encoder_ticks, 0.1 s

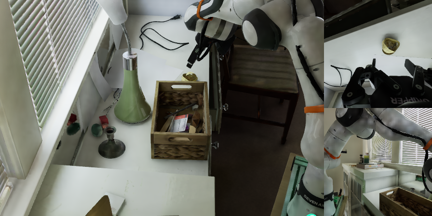R joints -27 38 -18 -95 40 143 -69, 572 -486 95, 36 -3 -93, 3 100 -2, 79. Camera 113 862 1004, 31 -71 -63, -91 -41 0
1739,2475,1842,968,2505,3676,1259,79

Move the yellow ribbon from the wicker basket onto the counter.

1747,2460,1835,949,2499,3679,1265,78
